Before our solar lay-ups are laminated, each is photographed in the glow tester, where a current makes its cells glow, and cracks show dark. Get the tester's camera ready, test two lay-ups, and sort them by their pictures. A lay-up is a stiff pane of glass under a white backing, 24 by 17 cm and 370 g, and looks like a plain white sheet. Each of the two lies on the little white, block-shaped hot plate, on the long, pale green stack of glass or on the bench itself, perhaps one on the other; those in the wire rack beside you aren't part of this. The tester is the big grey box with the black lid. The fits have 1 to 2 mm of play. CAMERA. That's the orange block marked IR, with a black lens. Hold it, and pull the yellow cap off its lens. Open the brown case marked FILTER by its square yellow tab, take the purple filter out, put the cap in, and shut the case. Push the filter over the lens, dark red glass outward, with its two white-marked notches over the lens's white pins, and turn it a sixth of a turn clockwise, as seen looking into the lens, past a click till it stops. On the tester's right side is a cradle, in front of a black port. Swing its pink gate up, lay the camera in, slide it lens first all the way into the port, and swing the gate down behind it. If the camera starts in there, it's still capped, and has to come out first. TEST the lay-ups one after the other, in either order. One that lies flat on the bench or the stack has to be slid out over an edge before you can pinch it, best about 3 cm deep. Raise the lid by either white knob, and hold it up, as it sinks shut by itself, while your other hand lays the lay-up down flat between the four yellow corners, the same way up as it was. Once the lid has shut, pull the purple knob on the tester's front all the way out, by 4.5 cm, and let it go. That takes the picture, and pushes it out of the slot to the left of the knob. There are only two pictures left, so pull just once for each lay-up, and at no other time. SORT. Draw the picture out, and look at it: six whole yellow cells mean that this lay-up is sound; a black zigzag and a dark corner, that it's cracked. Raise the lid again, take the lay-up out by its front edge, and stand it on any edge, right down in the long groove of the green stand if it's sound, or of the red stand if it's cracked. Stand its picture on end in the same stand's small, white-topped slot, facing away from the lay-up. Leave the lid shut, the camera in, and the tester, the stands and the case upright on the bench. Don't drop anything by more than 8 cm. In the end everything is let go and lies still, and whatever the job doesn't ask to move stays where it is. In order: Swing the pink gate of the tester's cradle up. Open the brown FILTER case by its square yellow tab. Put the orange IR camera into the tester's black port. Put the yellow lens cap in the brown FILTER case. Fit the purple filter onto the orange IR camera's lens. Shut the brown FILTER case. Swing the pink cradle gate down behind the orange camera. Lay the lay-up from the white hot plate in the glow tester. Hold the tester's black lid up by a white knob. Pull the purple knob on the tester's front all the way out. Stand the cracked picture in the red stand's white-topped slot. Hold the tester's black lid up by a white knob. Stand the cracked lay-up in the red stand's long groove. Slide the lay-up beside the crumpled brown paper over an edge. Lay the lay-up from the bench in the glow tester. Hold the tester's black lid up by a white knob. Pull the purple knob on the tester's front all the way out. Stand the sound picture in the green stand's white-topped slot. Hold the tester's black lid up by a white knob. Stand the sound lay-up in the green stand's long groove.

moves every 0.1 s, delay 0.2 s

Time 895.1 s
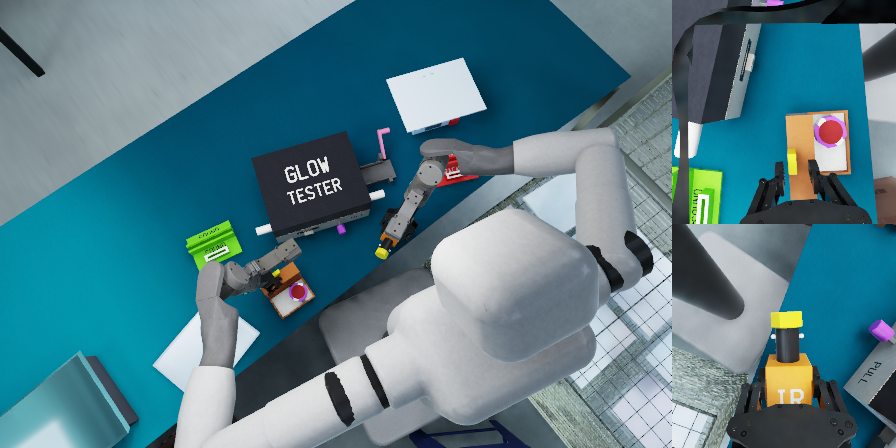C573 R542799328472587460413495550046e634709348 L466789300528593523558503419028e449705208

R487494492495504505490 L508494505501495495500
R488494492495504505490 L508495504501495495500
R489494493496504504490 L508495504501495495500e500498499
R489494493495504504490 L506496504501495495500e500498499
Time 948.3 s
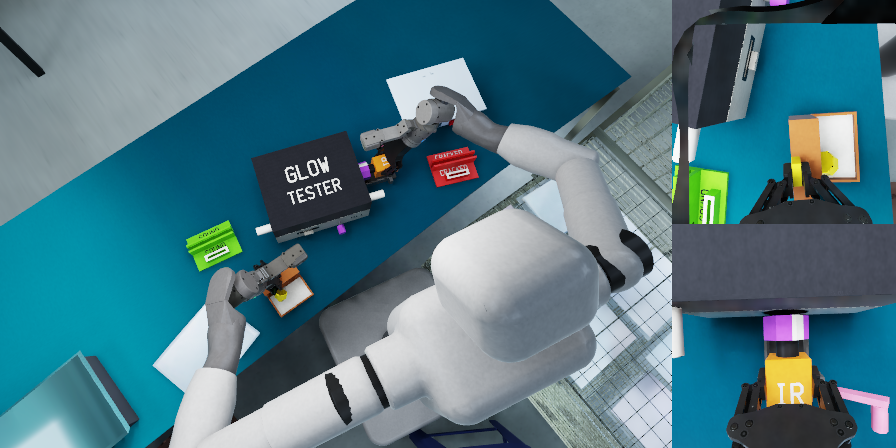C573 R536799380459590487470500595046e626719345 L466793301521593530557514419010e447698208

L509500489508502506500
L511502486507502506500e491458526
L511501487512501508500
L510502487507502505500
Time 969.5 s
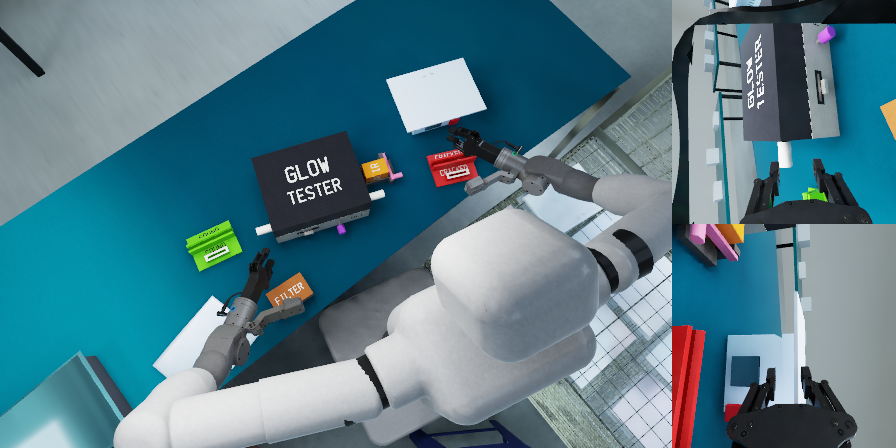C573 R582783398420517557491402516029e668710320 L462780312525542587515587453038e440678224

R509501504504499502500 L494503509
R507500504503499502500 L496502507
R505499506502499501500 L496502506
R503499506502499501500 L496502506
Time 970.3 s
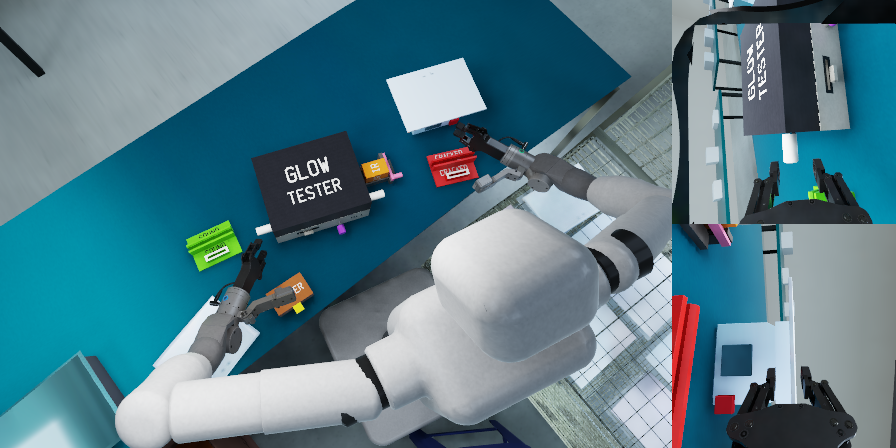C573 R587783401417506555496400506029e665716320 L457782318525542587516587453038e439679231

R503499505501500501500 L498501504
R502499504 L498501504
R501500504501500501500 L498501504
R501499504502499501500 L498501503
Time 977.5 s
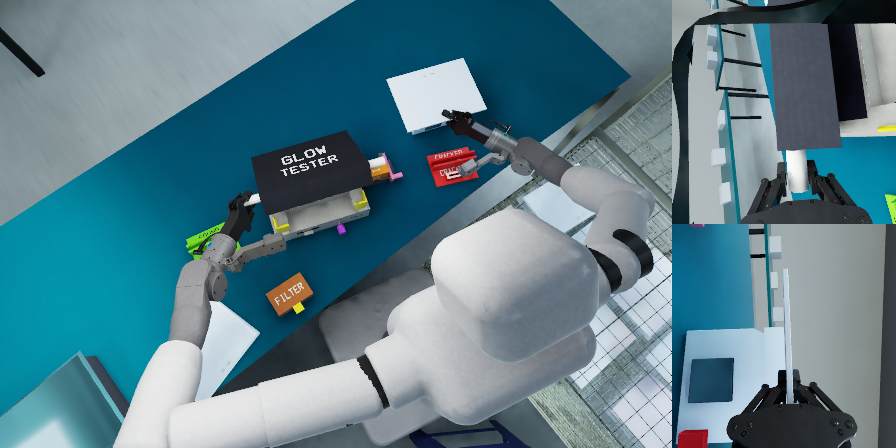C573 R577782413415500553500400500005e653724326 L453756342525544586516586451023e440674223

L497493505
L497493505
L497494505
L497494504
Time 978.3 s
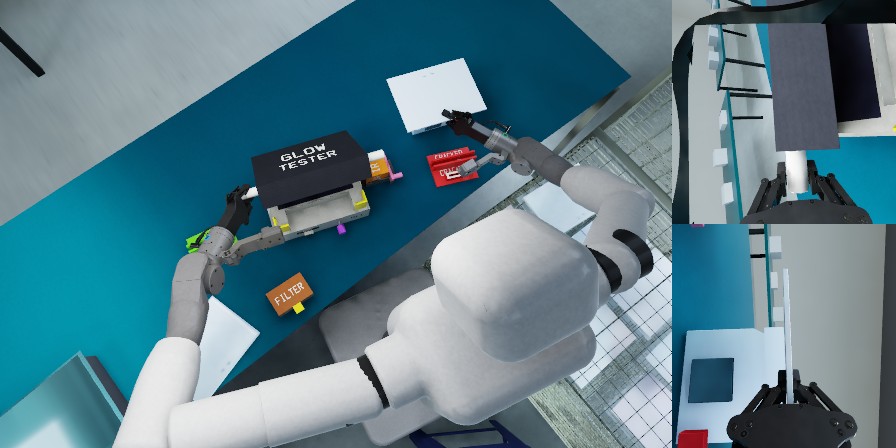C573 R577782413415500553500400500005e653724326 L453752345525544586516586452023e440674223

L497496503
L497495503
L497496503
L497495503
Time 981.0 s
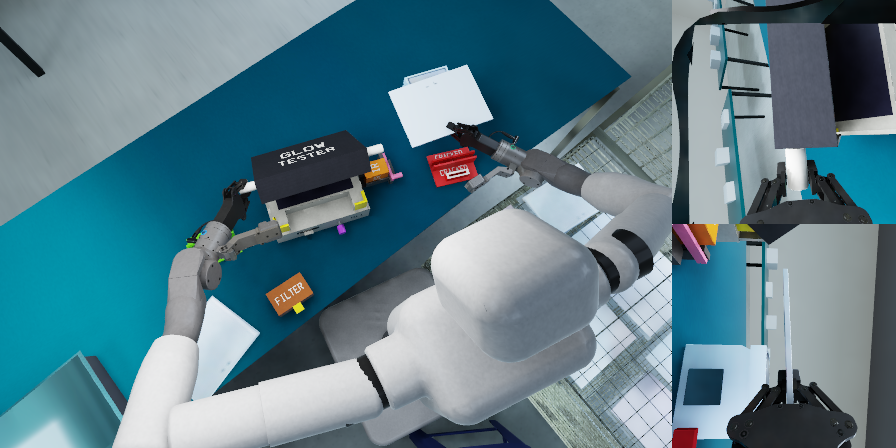C573 R578775398413498549498400493005e664716321 L451749347525544586516586452023e440673224

R492501469499499498495
R490503460498497498495
R494503473
R495502473496499500495e508495491
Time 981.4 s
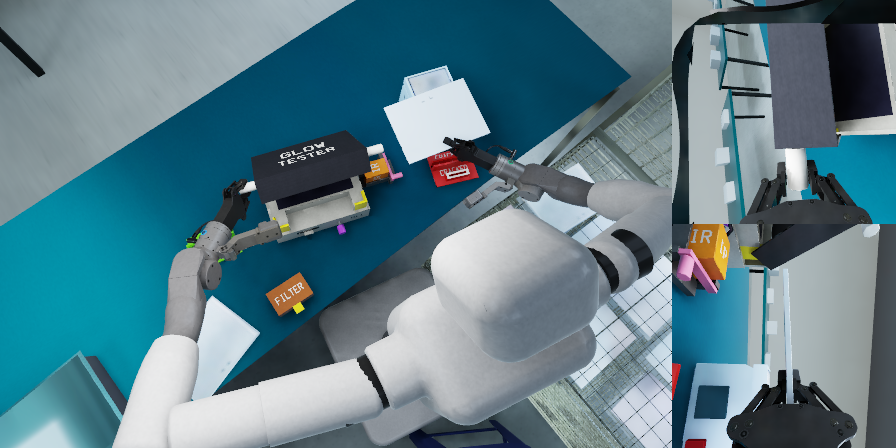C573 R575775389412499548497400493005e667713318 L451749347525544586516586452023e440673224

R495500468493499500495e511491490
R494500461491498500495
R494499461490499500495
R493498461488499500495
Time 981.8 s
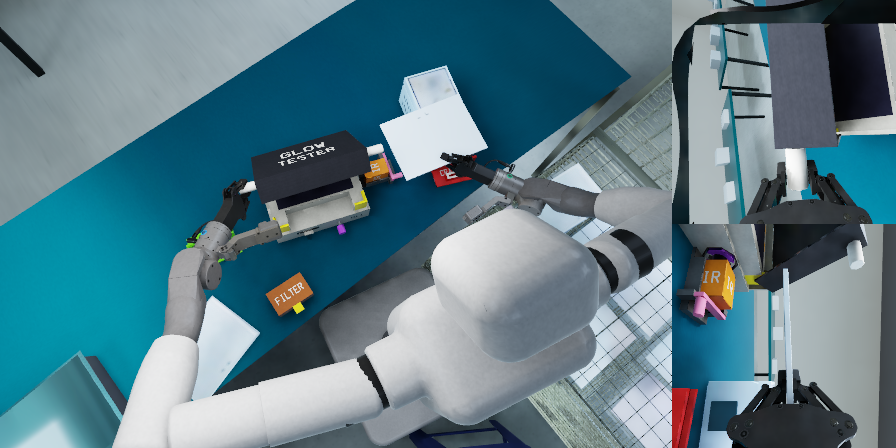C573 R572775375411503546497400499005e671710315 L451749347525544586516586452023e440673224

R493499462487499500495
R487500465490499500495
R481502466492499500495
R482501472494500501495
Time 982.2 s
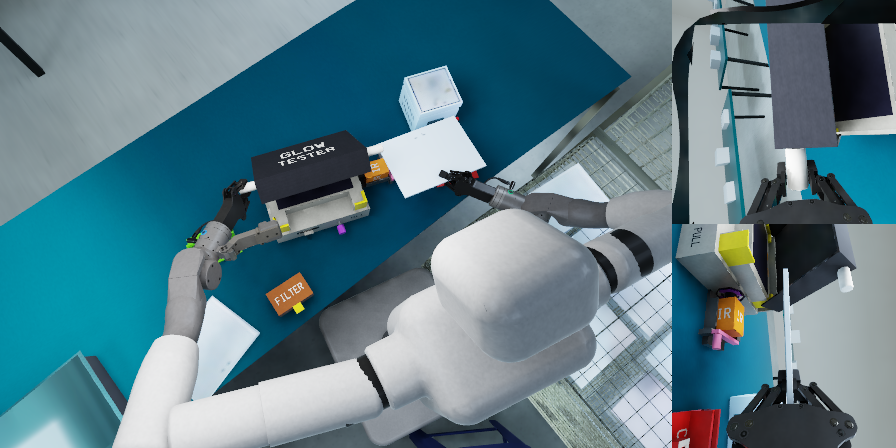C573 R569773362411509545497401514005e675704314 L451749347525544586516586452023e440673224

R476502477497500501495
R470505480499501500495
R466503480
R465502483502501501495
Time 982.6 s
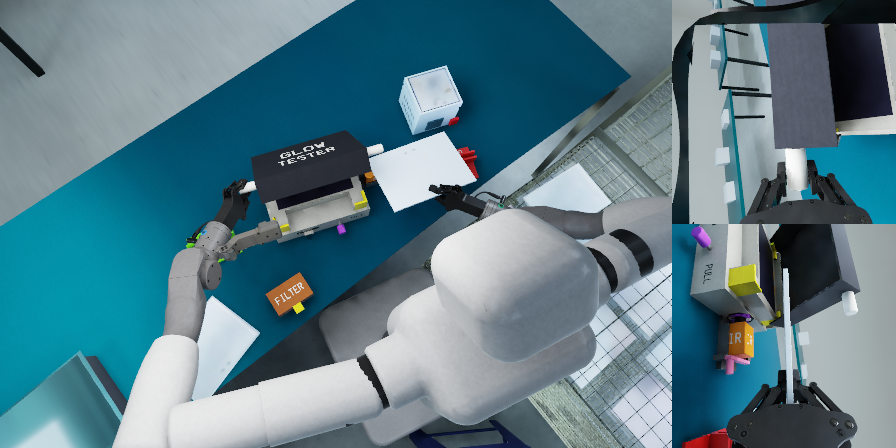C573 R561774353411512545497402520005e674707312 L451749347525544586516586452023e440673224

R464503485503501502495e485533486
R463504485502501502495e483534485
R477504490
R476504489502500500495
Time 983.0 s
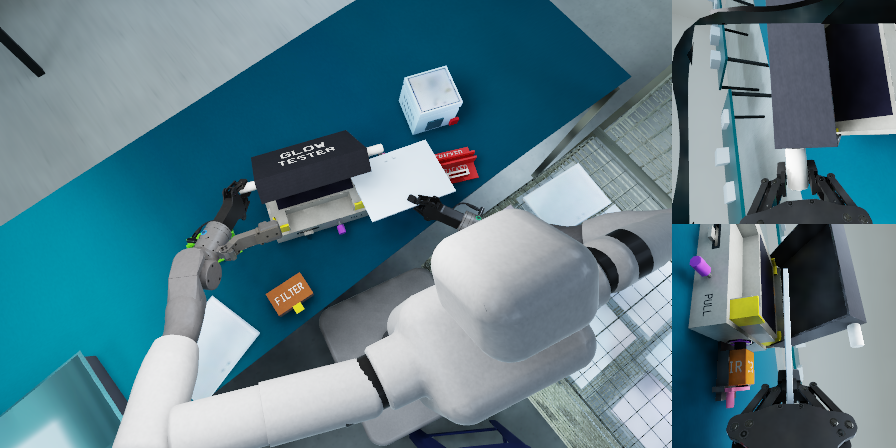C573 R547775347412509547498401516005e669718309 L451749347525544586516586452023e440673224

R470506488503500499495
R462504485502501501495
R475502490
R475502489502500501495
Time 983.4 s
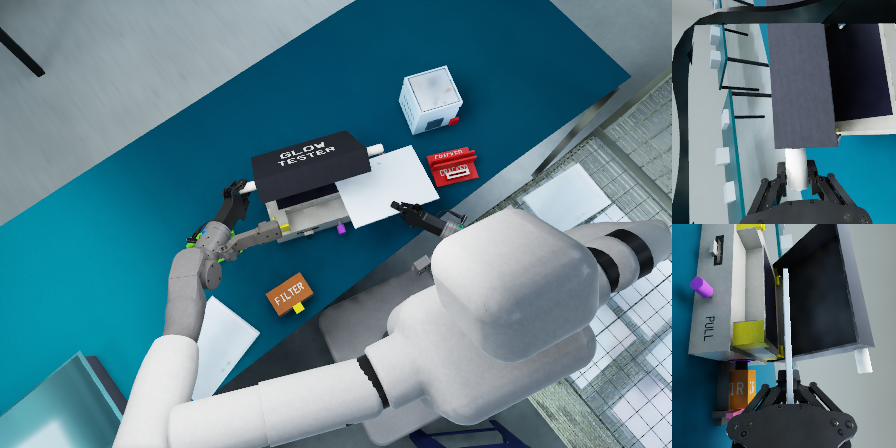C573 R537777343413508548498401513005e663727306 L451749347525544586516586452023e440673224

R470504488503501500495
R462504484503501501495
R474503489
R474503489502500500495
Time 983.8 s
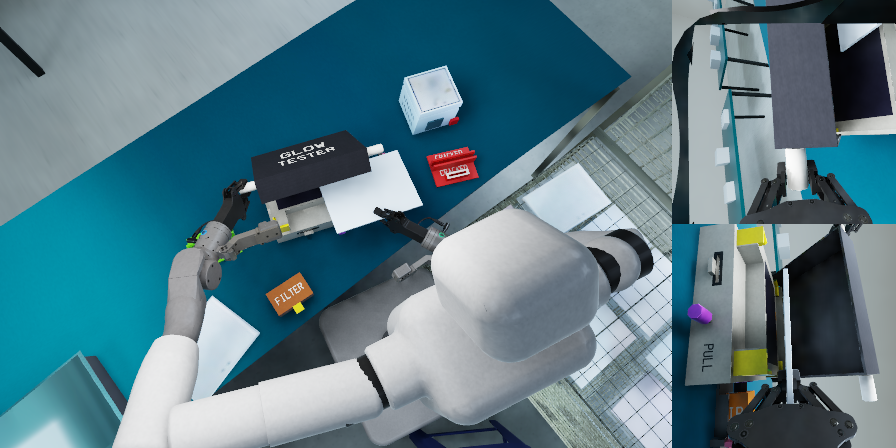C573 R526778339414505551499400509005e654736303 L451749347525544586516586452023e440673224

R469504488503500500495
R462502484503500501495
R475502489e478513489
R475502489502500501495e477512488
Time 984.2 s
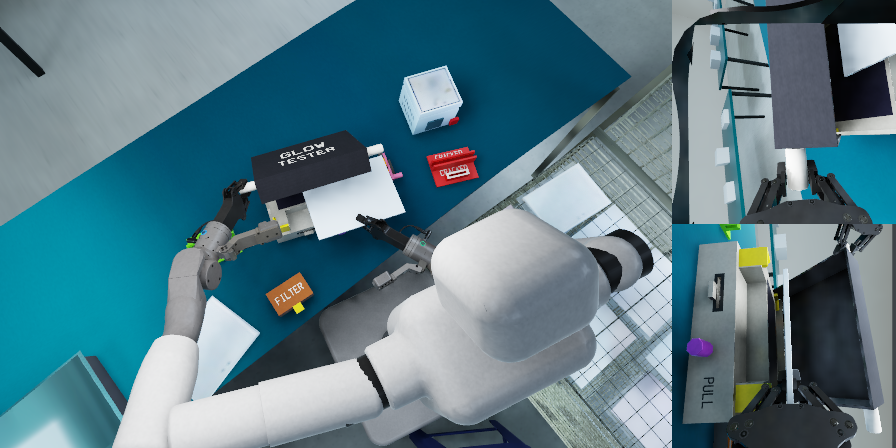C573 R515780336414503552499400505005e644742301 L451749347525544586516586452023e440673224

R470505488502501500495
R462503484502501500495
R474501489
R479500505501500501495
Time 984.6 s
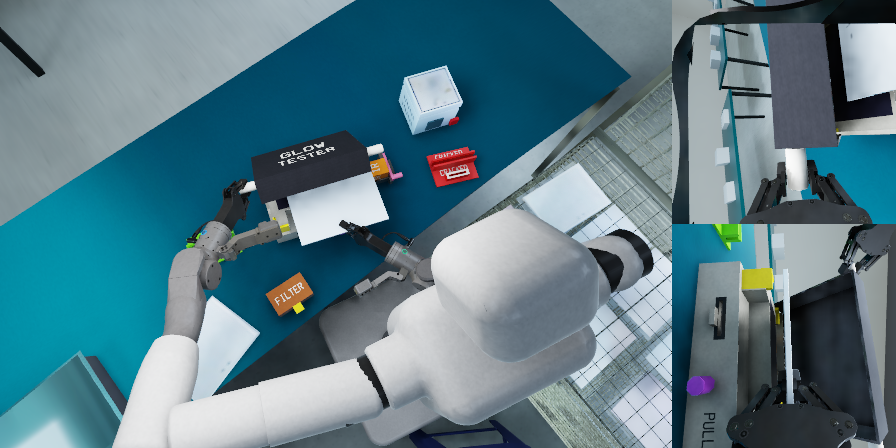C573 R504781332415502553500400502005e634747297 L451749347525544586516586452023e440673224

R479501520
R481497519502500501495
R487497518
R490500516
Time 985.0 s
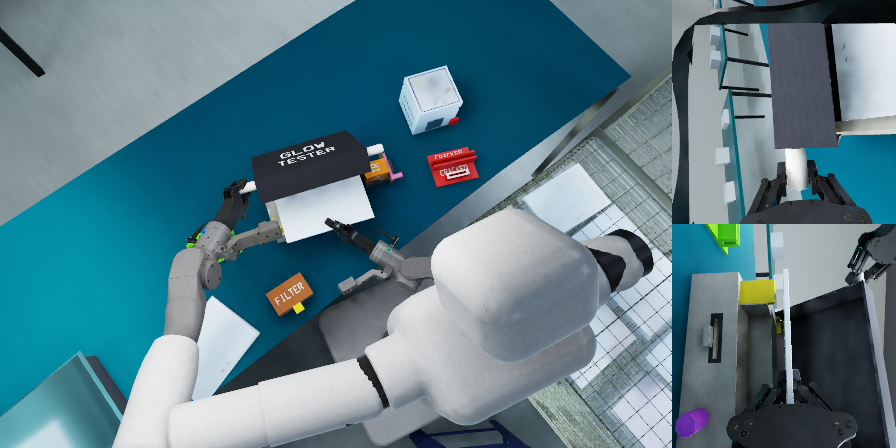C573 R495782336416500554500400501005e626749298 L451749347525544586516586452023e440673224

R491498517
R492498513
R493499510
R494499508
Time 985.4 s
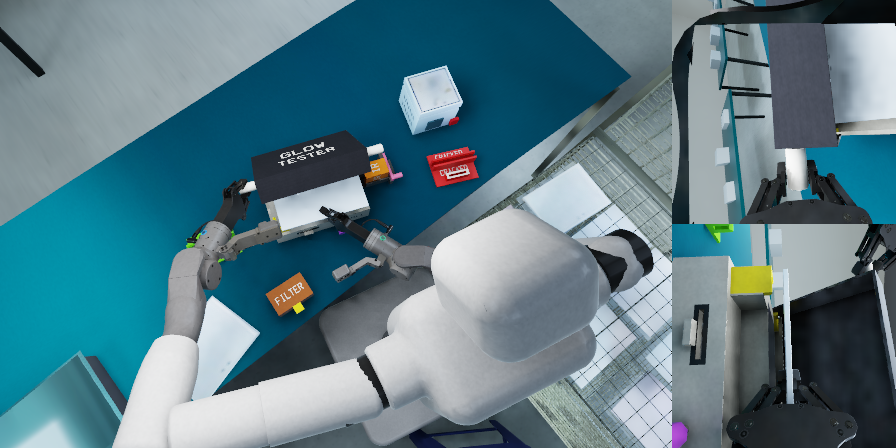C573 R493782343416500554500400500005e622749301 L451749347525544586516586452023e440673224

R494499505
R495499502
R496501500
R496502500
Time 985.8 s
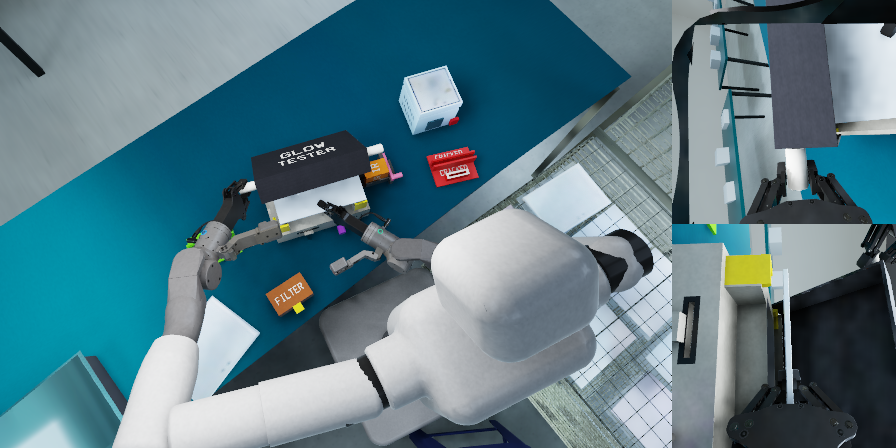C573 R491782347416500554500400500005e620749303 L451749347525544586516586452023e440673224

R496502500
R496502501
R496502500
R496500499
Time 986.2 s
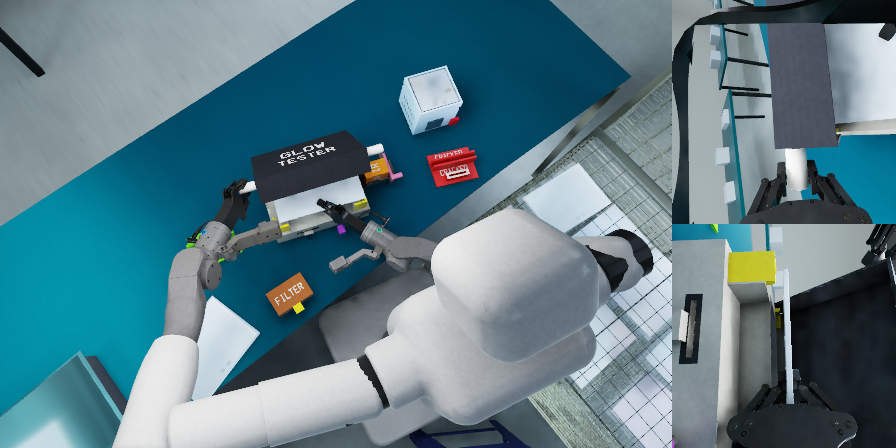C573 R491784348416500554500400500005e619749303 L451749347525544586516586452023e440673224

R496498497
R497498497
R497498497
R497498497
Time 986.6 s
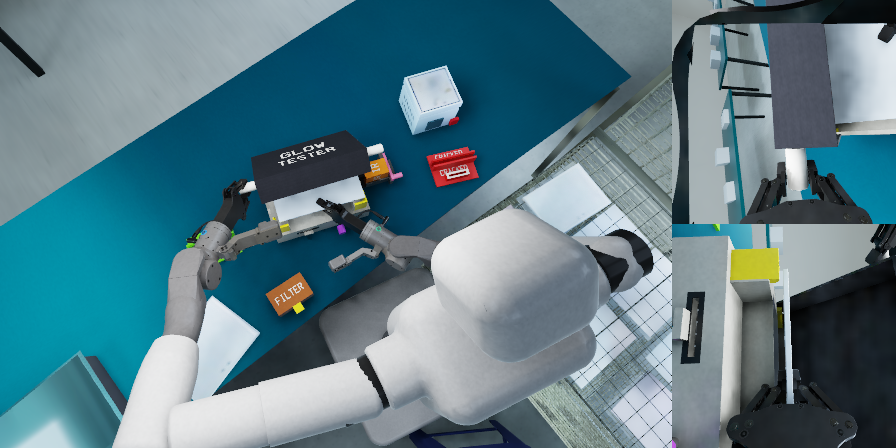C573 R491785349416500554500400500005e618749303 L451749347525544586516586452023e440673224

R498499497
R499499498
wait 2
R498501498
R497501497
R498503498
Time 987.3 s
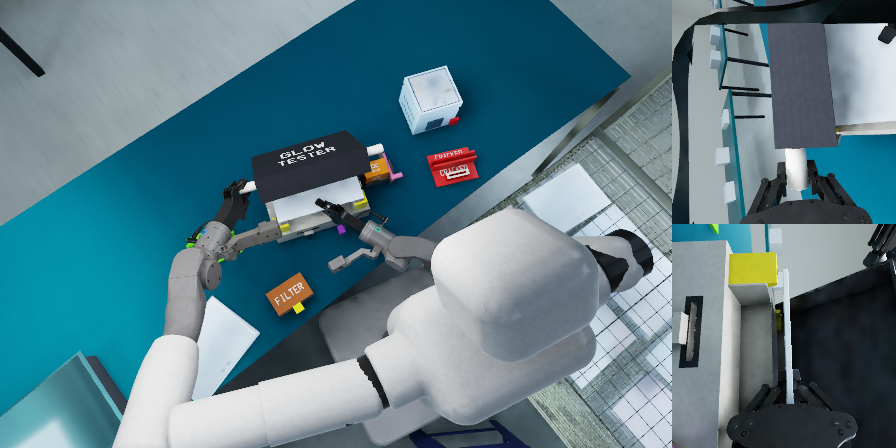C573 R490784349416500554500400500005e618749303 L451749347525544586516586452023e440673224

R499505500
R500505501
R500504501
R500505501
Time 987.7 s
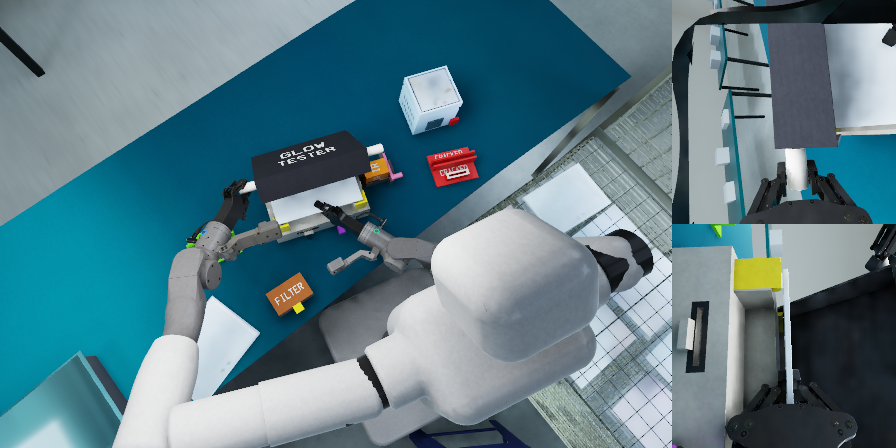C573 R489785348416500554500400500005e617749303 L451749347525544586516586452023e440673224

R500505501
R501505501
R501507501
R501507501
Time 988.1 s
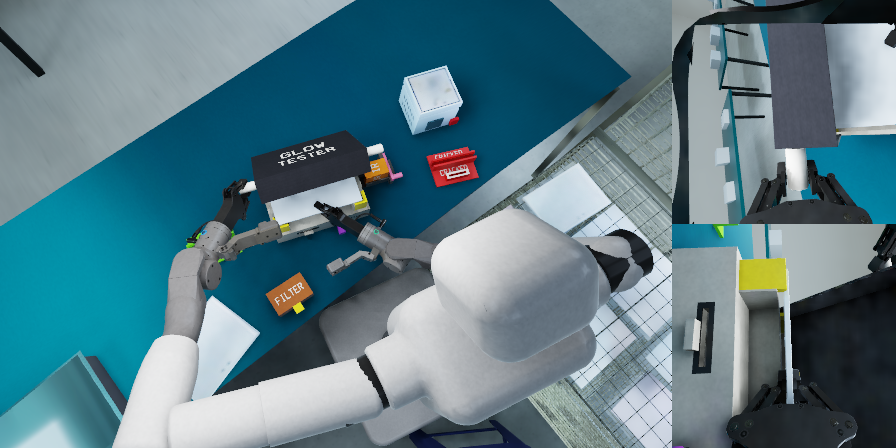C573 R489787347416499554501400499005e616749302 L451749347525544586516586452023e440673224

R500500500500500500495
hold
hold
hold
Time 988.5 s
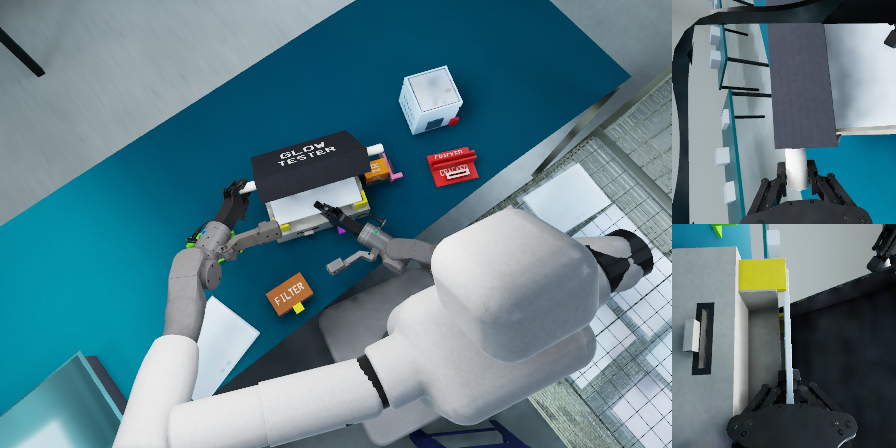C573 R489787348416498554502400499005e615749302 L451749347525544586516586452023e440673224

R501503501
R501505501
R502506501
R502508502
R502508502
R500500500500500500495
